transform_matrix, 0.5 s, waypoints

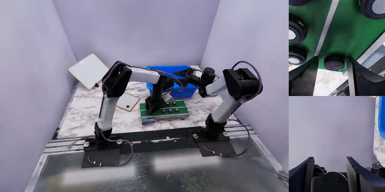R 301 -138 220, 57 82 6, -2 9 -100, 46. L 172 28 61, 0 2 -100, -93 -35 -1, 41. Camera -386 112 710, 73 -6 -68, -8 -100 0
right matrix: 0.824 -0.019 0.566 0.301 -0.563 0.092 0.822 -0.138 -0.068 -0.996 0.065 0.220; gripper: 0.046
left matrix: 0.355 -0.935 -0.001 0.172 -0.935 -0.355 0.025 0.028 -0.024 -0.008 -1.000 0.061; gripper: 0.041

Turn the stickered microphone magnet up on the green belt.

right matrix: 0.824 -0.019 0.566 0.301 -0.563 0.092 0.822 -0.138 -0.068 -0.996 0.065 0.221
left matrix: 0.479 -0.878 -0.008 0.170 -0.878 -0.479 0.017 0.032 -0.018 -0.001 -1.000 0.061; gripper: 0.043
